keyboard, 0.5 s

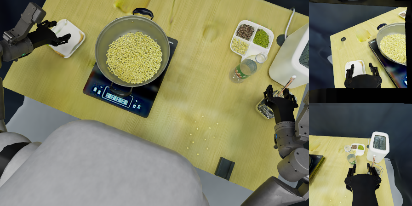R 393 669 145, 19 51 84, 97 1 -23, 45. L -334 716 375, 45 63 63, 75 12 -65, 60. Camera 887, 0 99 15, 100 0 0

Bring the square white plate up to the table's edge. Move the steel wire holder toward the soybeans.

R> d24 f18 s38 k3 e12 j1 x4 L> a1 f38 s12 i1 q2 j8 x16
